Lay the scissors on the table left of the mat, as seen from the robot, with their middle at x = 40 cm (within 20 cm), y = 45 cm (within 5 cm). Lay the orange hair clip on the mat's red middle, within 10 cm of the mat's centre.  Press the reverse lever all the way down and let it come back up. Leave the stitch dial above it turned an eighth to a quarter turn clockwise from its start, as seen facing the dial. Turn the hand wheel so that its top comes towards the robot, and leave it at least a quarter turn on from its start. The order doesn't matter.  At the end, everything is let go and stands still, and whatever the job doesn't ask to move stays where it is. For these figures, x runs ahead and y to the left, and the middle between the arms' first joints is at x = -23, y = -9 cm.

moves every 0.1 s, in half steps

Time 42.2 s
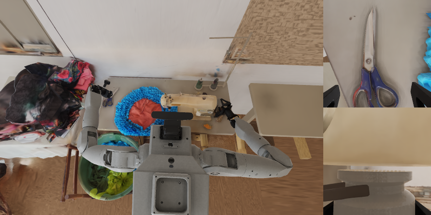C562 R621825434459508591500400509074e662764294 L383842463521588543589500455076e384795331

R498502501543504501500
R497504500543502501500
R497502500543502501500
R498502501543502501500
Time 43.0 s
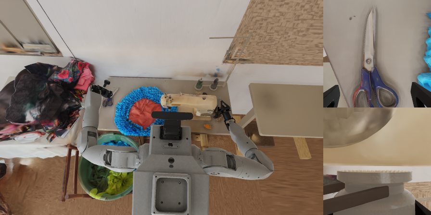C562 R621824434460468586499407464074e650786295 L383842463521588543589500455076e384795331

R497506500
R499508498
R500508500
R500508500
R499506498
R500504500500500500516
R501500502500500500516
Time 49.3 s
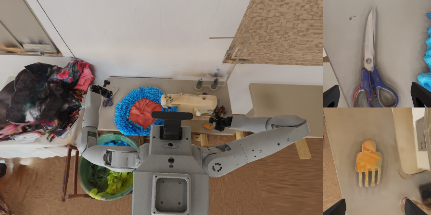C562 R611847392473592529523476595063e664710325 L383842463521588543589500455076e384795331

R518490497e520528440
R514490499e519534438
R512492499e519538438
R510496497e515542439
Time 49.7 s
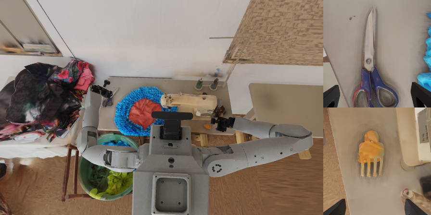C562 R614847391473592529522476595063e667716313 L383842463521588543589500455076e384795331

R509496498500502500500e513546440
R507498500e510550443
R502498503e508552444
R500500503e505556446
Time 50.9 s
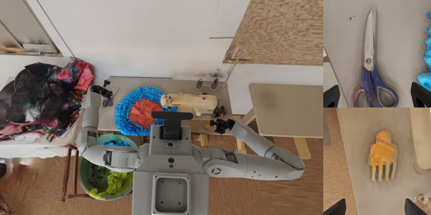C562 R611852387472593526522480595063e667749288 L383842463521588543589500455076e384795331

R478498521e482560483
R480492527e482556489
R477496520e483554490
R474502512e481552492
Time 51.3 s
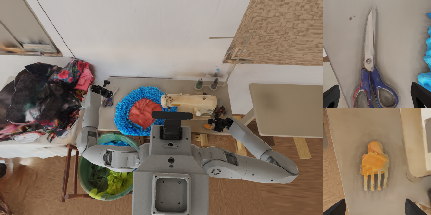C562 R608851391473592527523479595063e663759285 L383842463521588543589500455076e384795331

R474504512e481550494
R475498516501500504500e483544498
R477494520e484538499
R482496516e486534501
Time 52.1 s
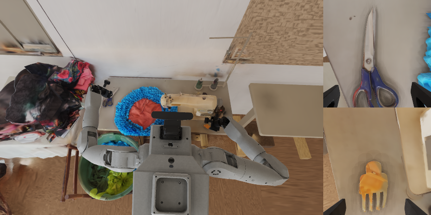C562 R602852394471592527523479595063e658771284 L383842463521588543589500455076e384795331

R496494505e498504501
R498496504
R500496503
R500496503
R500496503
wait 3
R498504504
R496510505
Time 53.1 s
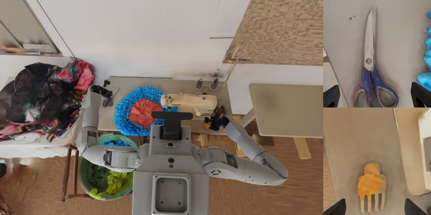C562 R602852395471592527523479595063e658772284 L383842463521588543589500455076e384795331

R496514505501502502500
R497516502
R497518502
R496518505
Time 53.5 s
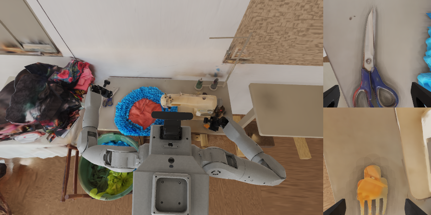C562 R601855395471592527524480595063e657775284 L383842463521588543589500455076e384795331

R496514508
R498514507
R498514507
R496516505
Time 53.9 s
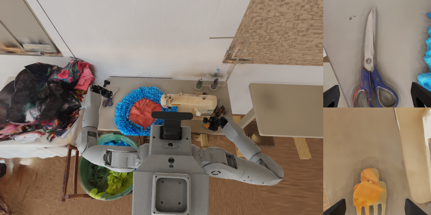C562 R601858396471592527525479595063e655777285 L383842463521588543589500455076e384795331

R496512505
R498512504
R501514502
R500516500
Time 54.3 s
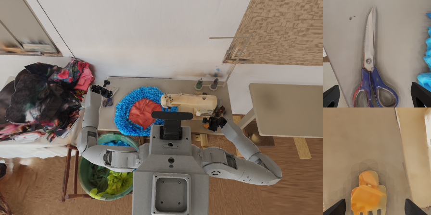C562 R600860397471592527525479595063e654779285 L383842463521588543589500455076e384795331

R499518498
R500518500
R501516502
R501516502
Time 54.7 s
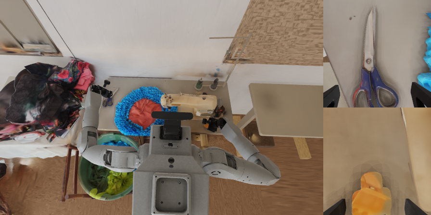C562 R600863396471592527525480595063e653781285 L383842463521588543589500455076e384795331

R498516501
R498518501
R498518501
R501516502
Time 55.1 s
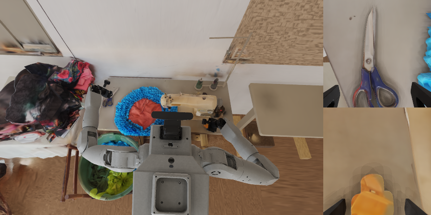C562 R600865397470592526524480595063e652782285 L383842463521588543589500455076e384795331

R500500500
R500500500500500500500
hold
hold
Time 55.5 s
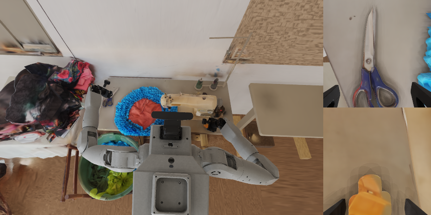C562 R600865397470591527524480595063e652782286 L383842463521588543589500455076e384795331

R500504497
hold
R500504497500500500460
R500504497500500500460
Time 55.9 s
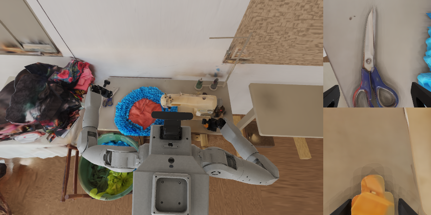C562 R600866397470592527524480595046e652782286 L383842463521588543589500455076e384795331

R502502499500500500460
R501500502500500500460
R500500500500500500460
R500500500500500500460
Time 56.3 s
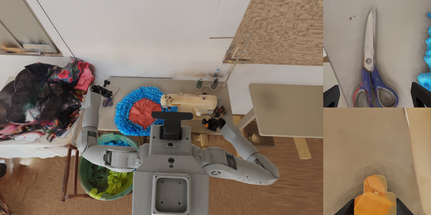C562 R600866397470592527524480595043e652782286 L383842463521588543589500455076e384795331

R499490498
R496478498
R486450495
R479424496
R442424493503496500490
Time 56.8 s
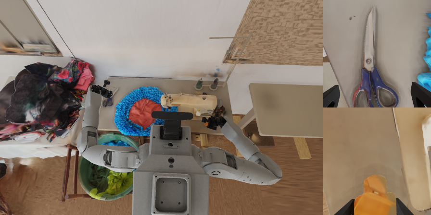C562 R598856397471591528524479595043e654780286 L383842463521588543589500455076e384795331

R410434493504494502490
R369462495506490505490
R351482504509488506490
R348486516512490506490
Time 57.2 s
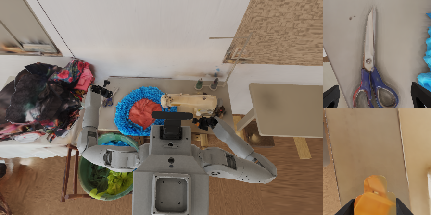C562 R575852394468591528518477596043e649786289 L383842463521588543589500455076e384795331

R348480521512490506490
R351478521512490506490
R351480521512490506490
R352482518510490507490
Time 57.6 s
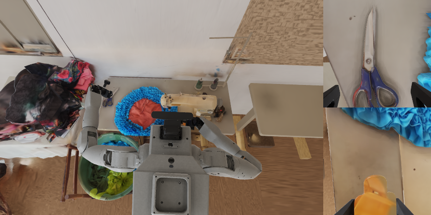C562 R547851396464588531512472595043e637801297 L383842463521588543589500455076e384795331

R350482517510490507490
R353482520510490507490
R353482520509490506490e399566548
R356486528508492504490e389564555
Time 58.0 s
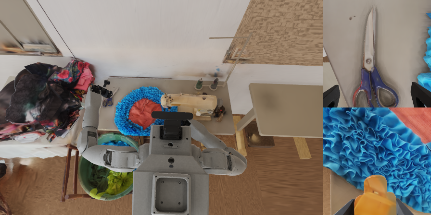C562 R520850397459585532506467594043e621812307 L383842463521588543589500455076e384795331

R348486531505492504490e379558563
R341488541501492502490e369548582
R338486554498494501490e359540592
R341484571495496496490e347526606
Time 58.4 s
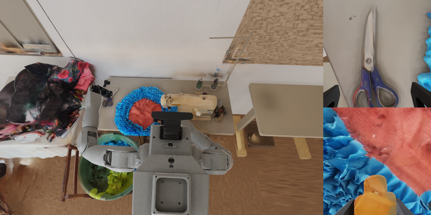C562 R496851403458586530502468595043e601820318 L383842463521588543589500455076e384795331

R338486581491496494490e336514615
R337490589488496494490e327502616
R333492594485496494490e317490616
R358510594485498494490e332484596
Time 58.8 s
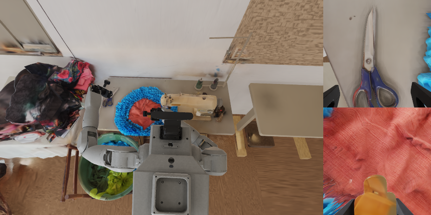C562 R477852414461589524500474597043e580822332 L383842463521588543589500455076e384795331

R381528591488498494490e347480579
R416538578489498496490e376482555
R448542561492498496490e409486535
R476528538
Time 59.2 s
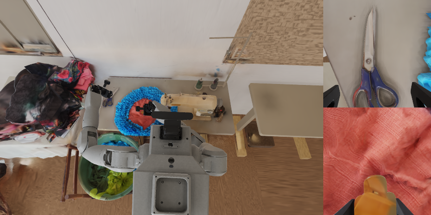C562 R464860425464591517497480598043e561819340 L383842463521588543589500455076e384795331

R494514519
R504504512
R503498508
R501494504
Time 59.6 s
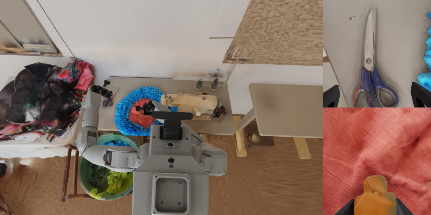C562 R464862427464592517498481598043e559819341 L383842463521588543589500455076e384795331

R499494506
R499494506
R501494504
R500496503
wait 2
R500506500
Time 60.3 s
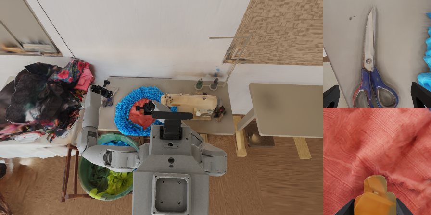C562 R464861427464592518498480598043e559819341 L383842463521588543589500455076e384795331

R500512500
R499514498
R500516497
R500516497
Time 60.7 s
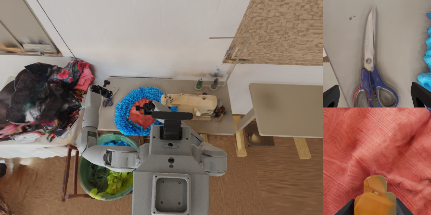C562 R464862429464591519498479598043e559819341 L383842463521588543589500455076e384795331

R498514497
R498514497e483504488
R498514494e482506486
R496518491
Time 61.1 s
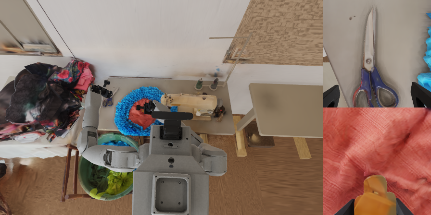C562 R464863430464591520498478598043e557820340 L383842463521588543589500455076e384795331

R497520490
R498518491
R498516494
R500520493
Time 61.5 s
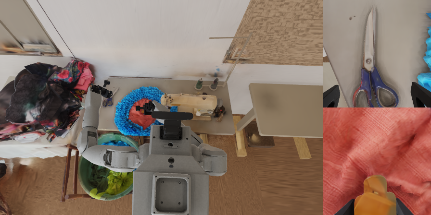C562 R464864430463591520498478598043e557820339 L383842463521588543589500455076e384795331

R501522492
R500500500500500500490
R500500500
hold
R499504496
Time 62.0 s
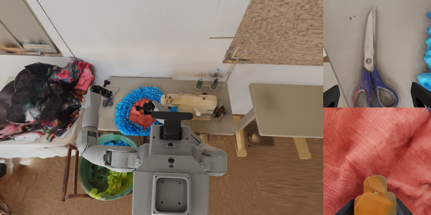C562 R463864430463591520498478597043e556820339 L383842463521588543589500455076e384795331

R501506494500500500520
R502506496500500500520
R500504497500500500518
R501504494
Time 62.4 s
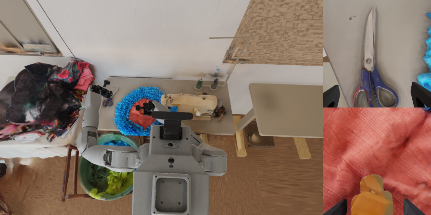C562 R463864431463590521498477597060e556820339 L383842463521588543589500455076e384795331

R501504494
R499504496
R500504497
R500496497
R500488497
R500468497
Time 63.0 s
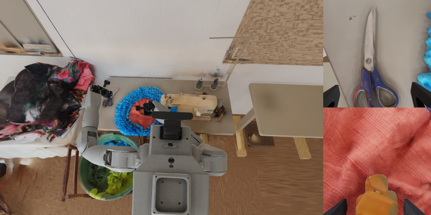C562 R464864429463591519498479598060e557820339 L383842463521588543589500455076e384795331

R500450503
R498422494503500500512
R498406481503500500512
R499406478506500501518
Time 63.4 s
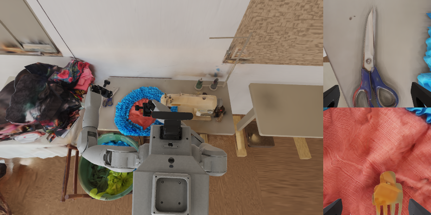C562 R463852423463591517497481598073e559820340 L383842463521588543589500455076e384795331

R500420480507502500512e501504492
R501448484504502499510e487508482
R494464489502502503505
R490482493
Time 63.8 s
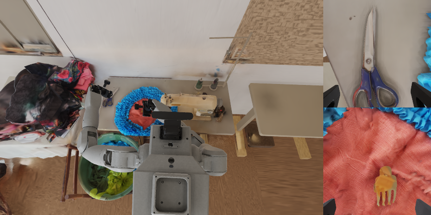C562 R464842421463591519498479598086e560820339 L383842463521588543589500455076e384795331

R496492501
R496492505
R496492505
R498492507
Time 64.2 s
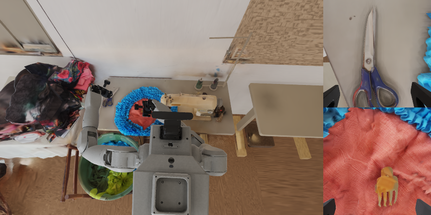C562 R464842421463591519498479598086e559820338 L383842463521588543589500455076e384795331

R499492506
R498494504
R498494504
R500496503
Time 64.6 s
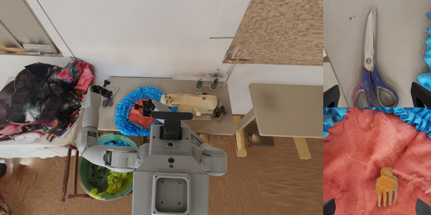C562 R464842421463591519498479598086e559820338 L383842463521588543589500455076e384795331

hold
hold
hold
hold
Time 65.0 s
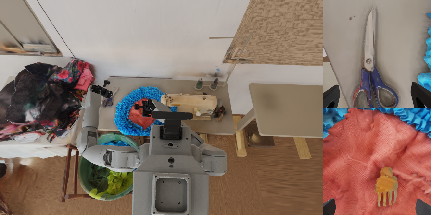C562 R464842421463591519498479598086e559820338 L383842463521588543589500455076e384795331

done
